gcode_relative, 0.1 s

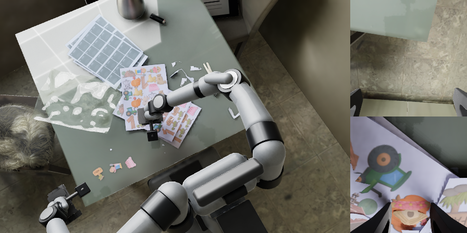R 368 68 19, 1 0 -100, 34 94 1, 37. L 192 500 108, 0 0 -100, -99 -15 0, 87. Camera 33 128 1391, 21 -11 -97, -46 -89 0

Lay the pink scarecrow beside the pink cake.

T1 G91 G1 X-1.7 Y0.4 Z4.4 A0.0 B0.3 C0.1 S25.5
T2 G91 G1 X0.0 Y0.0 Z0.0 A0.0 B0.0 C0.0 S87.7
